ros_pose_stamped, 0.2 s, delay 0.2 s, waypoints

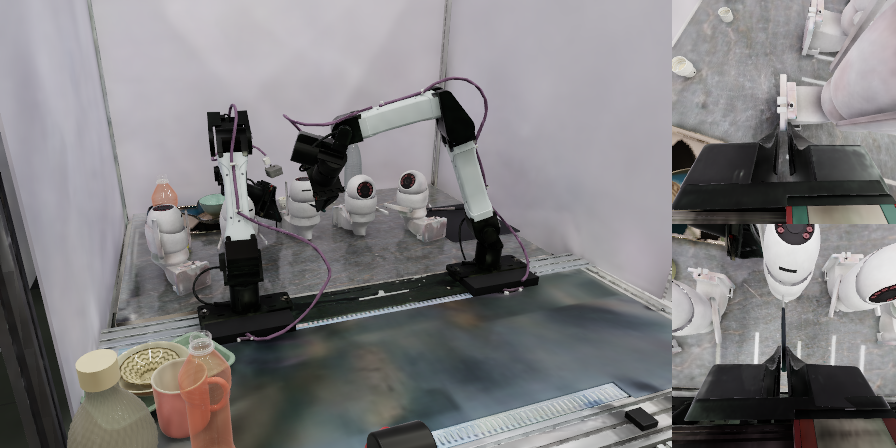R 209 71 162, 75 2 -66, 8 -100 6, 7. L 453 132 50, 21 -86 -46, -97 -25 2, 10. Camera -951 423 584, 88 -30 -37, -32 -95 0
right_pose: {position: {x: 0.2090, y: 0.0707, z: 0.1620}, orientation: {x: 0.910, y: 0.046, z: 0.411, w: 0.009}}
right_gripper: {position: 0.0069}
left_pose: {position: {x: 0.4526, y: 0.1316, z: 0.0505}, orientation: {x: 0.677, y: -0.521, z: 0.406, w: 0.324}}
left_gripper: {position: 0.0098}

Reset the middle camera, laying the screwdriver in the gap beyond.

right_pose: {position: {x: 0.2164, y: 0.0677, z: 0.1906}, orientation: {x: 0.899, y: 0.028, z: 0.437, w: -0.004}}
right_gripper: {position: 0.0000}
left_pose: {position: {x: 0.4526, y: 0.1316, z: 0.0485}, orientation: {x: 0.679, y: -0.523, z: 0.401, w: 0.323}}
left_gripper: {position: 0.0004}
